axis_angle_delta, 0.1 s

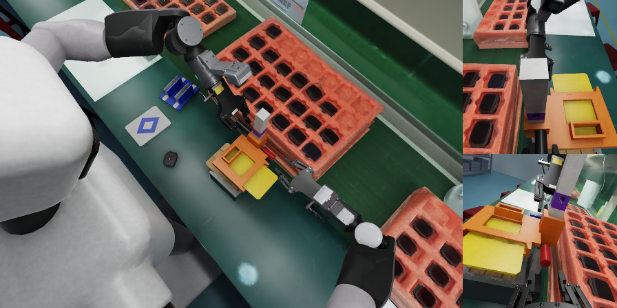R 394 -130 154, -5 99 -16, 96 9 26, 32. L 378 28 204, 7 -71 -70, -100 -9 0, 34. Camera 142 -195 851, 23 26 -94, 75 -66 0

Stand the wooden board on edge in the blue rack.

right gripper: 3.2
left position: -0.2 0.1 -0.2; rotation: 0.60 0.80 0.02 0.4; gripper: 3.4
